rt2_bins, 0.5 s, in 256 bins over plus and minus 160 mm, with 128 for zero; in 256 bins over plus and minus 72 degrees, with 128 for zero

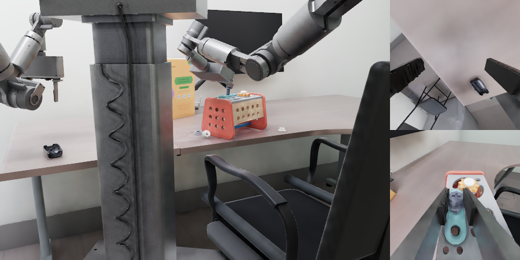R 644 -169 203, 71 -49 -50, -57 -82 -2, 20. L 411 549 170, -2 2 -100, 4 -100 -2, 96. Camera -810 -273 369, 96 16 -24, 17 -99 -1

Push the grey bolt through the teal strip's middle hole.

0 128 128 128 128 128 128 255 128 128 128 128 128 128 0
